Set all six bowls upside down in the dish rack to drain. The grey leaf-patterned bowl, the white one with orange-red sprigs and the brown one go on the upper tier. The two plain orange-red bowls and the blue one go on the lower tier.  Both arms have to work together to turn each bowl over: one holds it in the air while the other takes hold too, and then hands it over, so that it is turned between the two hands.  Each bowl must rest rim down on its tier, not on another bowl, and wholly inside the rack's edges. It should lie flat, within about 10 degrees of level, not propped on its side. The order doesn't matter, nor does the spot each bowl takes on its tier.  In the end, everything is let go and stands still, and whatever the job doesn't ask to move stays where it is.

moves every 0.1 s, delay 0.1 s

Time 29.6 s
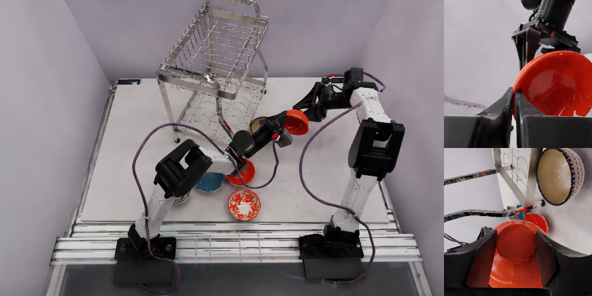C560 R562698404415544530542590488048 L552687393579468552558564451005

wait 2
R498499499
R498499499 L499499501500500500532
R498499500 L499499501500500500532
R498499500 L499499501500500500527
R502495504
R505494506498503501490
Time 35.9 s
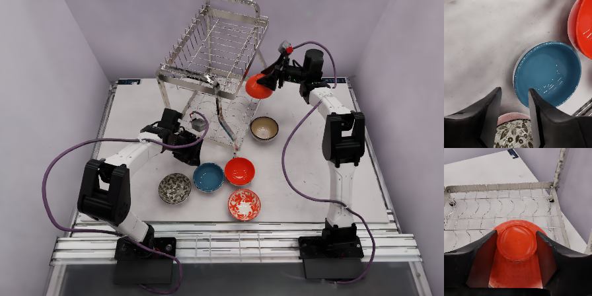C560 R530689441407507537538503593048 L471724368550583525575473439036

R502499501
hold
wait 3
R497502502500501500490 L501500503502499500500
R495504505501502499490 L502500505
R488509508 L503502506503499500500
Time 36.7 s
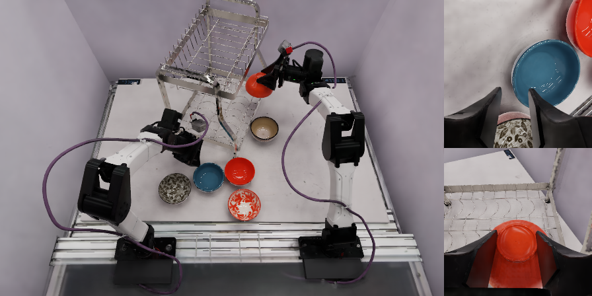C560 R530689442408507539539501592048 L471725367550583523574472439036

R481514509502501499490 L504504507503499500500
R473522510 L504508506
R468526509501499500490 L504512504
R467527509501498500490 L504515502
R469523508 L504518500
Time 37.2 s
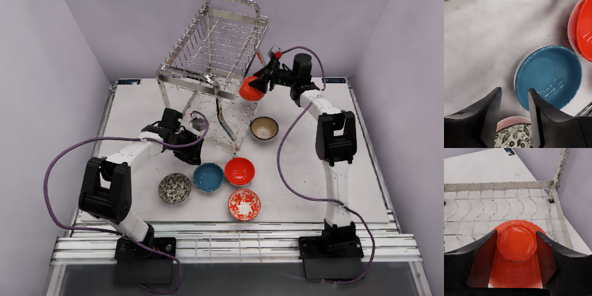C560 R522697444408508539539501592048 L472725369551582526574474438036

R479513507503499501490 L503518497
R487512506503499501490 L503522493
R492510506503499501490 L503523492
R494511506503499501490 L503524491
R496510505 L503521492498498502500
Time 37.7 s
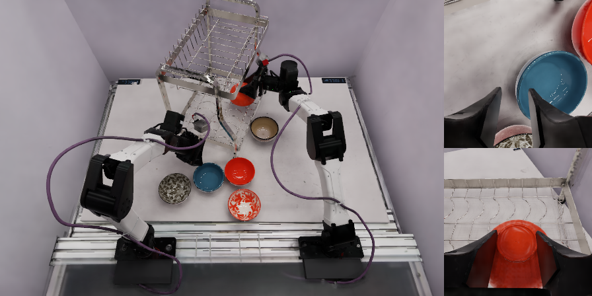C560 R513705445407509536537501593048 L473729370552582526573474437036

R498509504 L502518493498498502500
R499506504 L501517493498498502500
R500504503502500500490 L500517492498498502500
R500505503 L500518491498498502500
R500508503 L500518491498498502500
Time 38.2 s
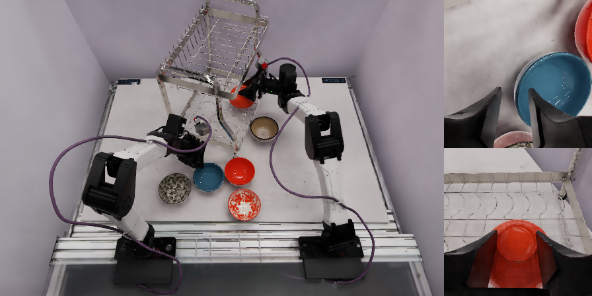C560 R513709446407509536537501593048 L474732369552582526573473437036

R500510503 L500518491498498502500
R500510503 L500517491498498502500
R500507502 L499514492498498502500
R500503502 L499512493498498502500
L499511493498498502500
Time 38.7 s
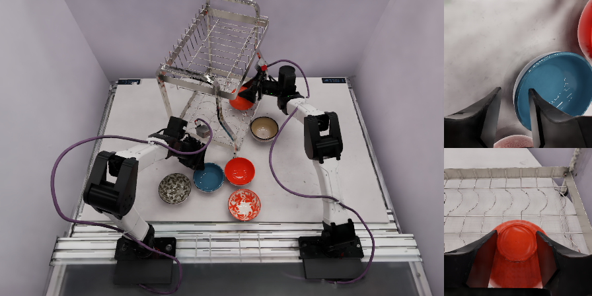C560 R513712446407509536537502593048 L475734368552582525573473437036

L499511493498498502500
L499511493498498502500
L499509494498498502500
L499506496
L499502499
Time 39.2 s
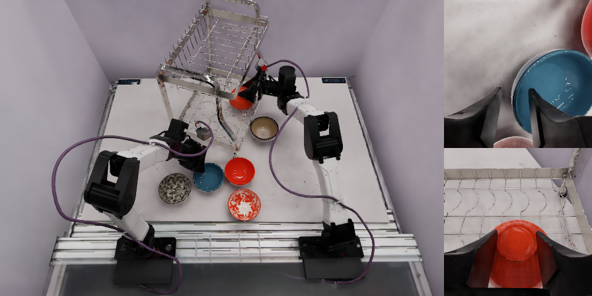C560 R513712446407509536536501593048 L475736367551583524574472439036

hold
hold
hold
hold
R500499499499500500538 L500500500500501500464
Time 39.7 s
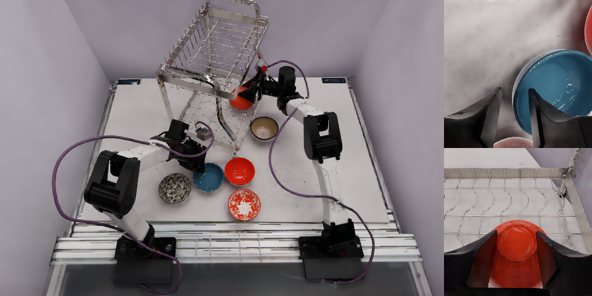C560 R513712446407509536536500593048 L474737367550583525575473440036

R500499499499500500538 L500500500500501500464
R500499499499500500532 L500500500500501500477
L500499500500501500494
L501499499500501500494
L501499499500501500494
